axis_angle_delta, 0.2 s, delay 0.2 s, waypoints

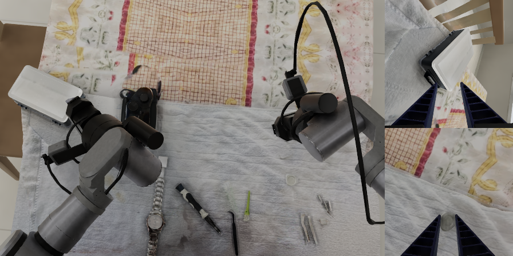R 500 -205 46, 37 16 -92, 40 -92 0, 27. L 469 301 85, 45 65 -61, 49 39 78, 42. Camera 147 -8 1104, 29 3 -96, 10 -100 0

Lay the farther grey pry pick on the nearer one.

right position: -4.6 -0.4 0.1; rotation: 0.04 0.60 0.80 0.4; gripper: 2.2
left position: 0.0 0.0 0.0; rotation: 0.75 0.56 0.35 0.1; gripper: 4.2
